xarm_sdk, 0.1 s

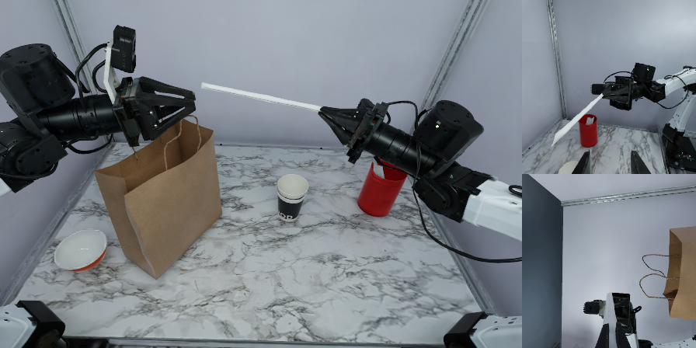R 286 -112 424, 46 86 20, 0 23 -97, 5. L 218 121 470, 23 -97 9, -97 -23 2, 30. Camera -180 11 682, 75 -2 -66, 1 -100 4
right.set_servo_cartesian([286.2, -111.6, 424.3, -78.3, 5.7, -26.8])
right.set_gripper_position(48)
left.set_servo_cartesian([217.7, 120.6, 470.1, 9.4, -84.5, 93.9])
left.set_gripper_position(268)

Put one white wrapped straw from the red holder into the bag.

right.set_servo_cartesian([267.2, -103.9, 435.9, -71.9, 5.3, -21.2])
right.set_gripper_position(32)
left.set_gripper_position(274)
